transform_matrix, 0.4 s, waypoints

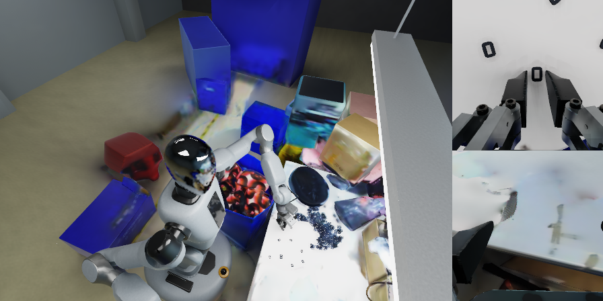R 300 -337 179, 80 21 -57, 24 -97 -1, 98. L 407 287 18, 23 -12 -97, -47 -88 0, 20. Camera 309 -410 1347, -26 64 -72, 93 38 0
right matrix: 0.553 0.240 0.798 0.300 0.125 -0.971 0.205 -0.337 0.824 -0.013 -0.567 0.179; gripper: 0.098
left matrix: 0.853 -0.471 0.227 0.407 -0.454 -0.882 -0.125 0.287 0.259 0.003 -0.966 0.018; gripper: 0.020

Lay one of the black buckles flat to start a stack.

left matrix: 0.854 -0.470 0.223 0.406 -0.453 -0.882 -0.127 0.287 0.256 0.007 -0.967 0.010
